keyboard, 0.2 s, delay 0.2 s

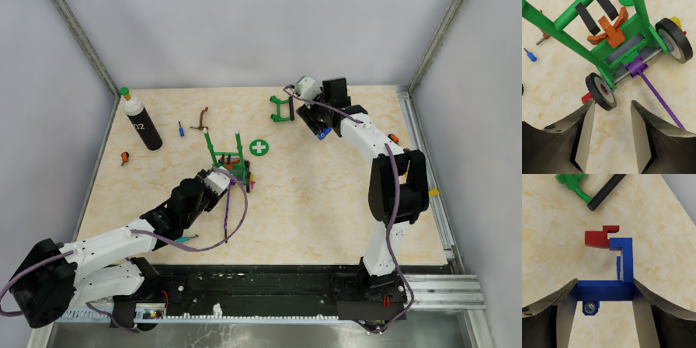R 146 805 660, -31 66 69, 71 -33 63, 54. L -178 835 438, 33 43 84, 76 40 -51, 39. Camera 946, -3 87 49, 100 4 0

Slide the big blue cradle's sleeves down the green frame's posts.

R> a6 r8 s7 e3 j7 x13 L> d7 r25 w5 k1 q1 l2 z12
